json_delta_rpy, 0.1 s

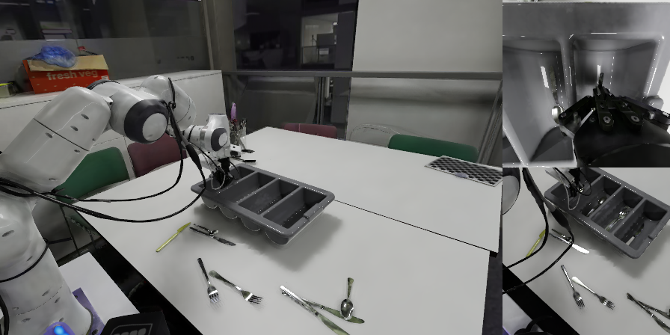R 695 167 60, -2 2 -100, 1 100 2, 8. Camera 35 -645 639, 66 63 -42, 67 -74 -6

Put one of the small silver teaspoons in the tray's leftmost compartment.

{"arm": {"position": {"x": 0.0, "y": 0.1, "z": 0.6}, "rotation": {"roll": 0.1, "pitch": 0.0, "yaw": -0.2}, "grip": 0.00}}
